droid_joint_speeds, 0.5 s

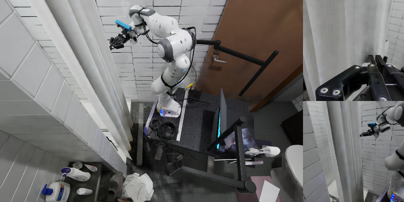R joints -44 -20 0 -132 72 78 63, 439 -55 505, 43 88 -18, 90 -44 0, 5. Camera -79 699 1120, 16 -55 -82, -96 -27 0

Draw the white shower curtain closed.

[-0.07, 0.09, -0.06, 0.08, 0.07, 0.19, 0.03, 1.00]
